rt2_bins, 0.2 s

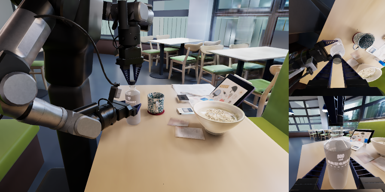R 225 -37 102, 57 82 0, 82 -57 0, 67. L 219 -43 208, 0 -1 -100, 82 57 -1, 30. Camera 254 -821 468, 2 92 -39, 100 -3 0

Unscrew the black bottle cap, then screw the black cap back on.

0 128 128 128 128 128 128 192 128 127 133 128 128 128 255
